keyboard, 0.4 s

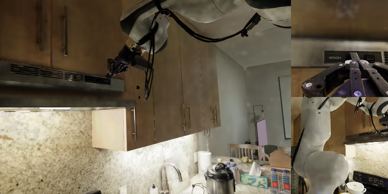R -160 -173 815, -70 56 44, -53 -1 -85, 0. Camera 785, 0 -9 100, 100 4 0

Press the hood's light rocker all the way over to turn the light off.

> a11 f6 w7 x1
